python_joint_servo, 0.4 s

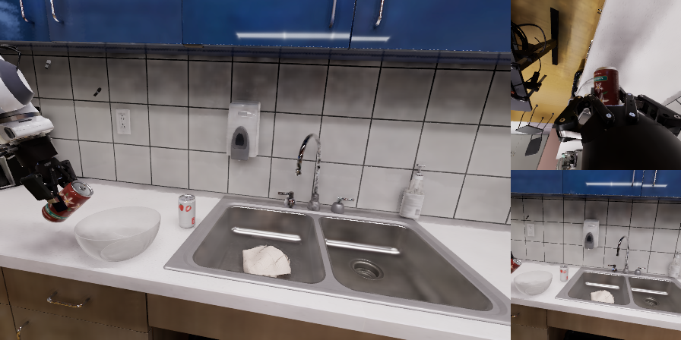R joints 38 8 -11 -130 -27 135 115, 503 179 144, 16 -30 -94, 94 34 5, 58. Camera 27 -340 384, 97 11 -23, 13 -99 6
arm.servo_j([0.659, 0.136, -0.200, -2.265, -0.480, 2.351, 2.000])
arm.gripper.move(0.058)

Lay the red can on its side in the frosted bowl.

arm.servo_j([0.501, 0.068, -0.263, -2.332, 0.007, 2.468, 1.488])
arm.gripper.move(0.018)
